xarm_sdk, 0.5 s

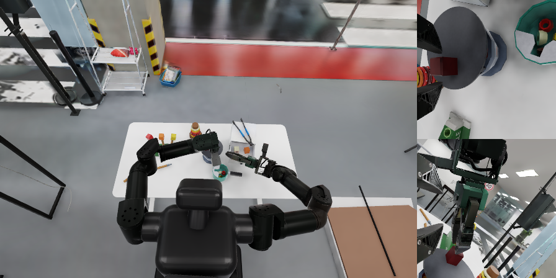R 458 -145 250, 35 93 2, 59 -21 -78, 47. L 553 -30 166, 42 13 -90, -28 96 0, 45. Camera -169 -22 1339, 55 -1 -83, 1 -100 2
right.set_servo_cartesian([457.7, -145.2, 250.3, -88.8, -39.1, -21.5])
right.set_gripper_position(417)
left.set_servo_cartesian([552.7, -30.3, 166.1, 179.7, 26.3, -164.0])
left.set_gripper_position(397)

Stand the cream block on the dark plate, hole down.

right.set_servo_cartesian([457.6, -145.1, 250.2, -88.8, -39.0, -21.5])
right.set_gripper_position(426)
left.set_servo_cartesian([539.9, -35.1, 217.4, 180.0, 26.5, -163.9])
left.set_gripper_position(402)
